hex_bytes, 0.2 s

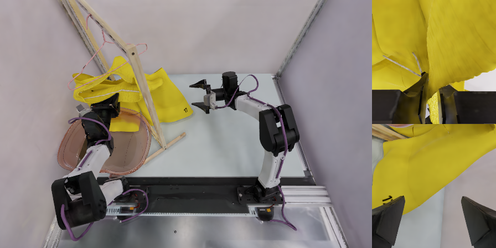R 14 649 549, -99 13 -2, -12 -83 54, 85. L -332 588 499, -7 -1 100, 2 -100 -1, 11. Camera 852, -3 86 51, 100 3 0

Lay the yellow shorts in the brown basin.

83A8A870F7B07CA81E04E8597F677B81C8277FBFFF
